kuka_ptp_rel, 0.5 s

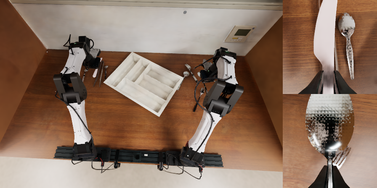R joints -18 135 124 -75 -2 -25, 455 -397 84, 6 1 -100, 11 -99 0, 6. L joints 7 138 130 -64 5 14, 539 313 82, 27 -5 -96, -11 -99 2, 13. Camera -29 -22 819, 45 2 -89, 5 -100 0

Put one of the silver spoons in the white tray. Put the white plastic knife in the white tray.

R: PTP_REL {A1 7.08, A2 -0.24, A3 -0.40, A4 0.86, A5 -0.13, A6 -4.73}
R: GRIP(0.0)
L: PTP_REL {A1 -6.95, A2 -0.96, A3 -1.79, A4 1.21, A5 -0.91, A6 -2.85}
L: GRIP(0.0)
